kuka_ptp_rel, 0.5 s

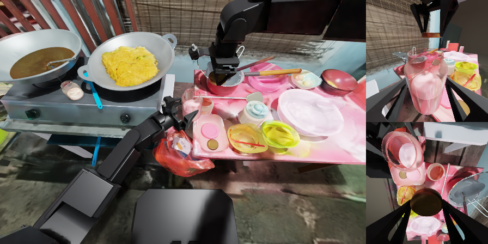R joints -91 24 106 -76 -80 39 69, 600 -98 159, 1 0 -100, 100 5 1, 62. L joints 8 -15 -28 90 18 -23 -1, 540 -1 67, 64 -77 -1, -77 -64 2, 76. Torso joints 80. Base. Camera 218 27 491, 51 -1 -86, 0 -100 1

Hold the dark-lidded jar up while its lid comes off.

R: PTP_REL {A1 8.28, A2 5.63, A3 2.19, A4 -15.92, A5 11.48, A6 -12.79, A7 -4.91}
R: GRIP(40.3)
L: PTP_REL {A1 -8.81, A2 -11.64, A3 5.58, A4 8.65, A5 4.71, A6 -3.05, A7 4.16}
L: GRIP(55.1)
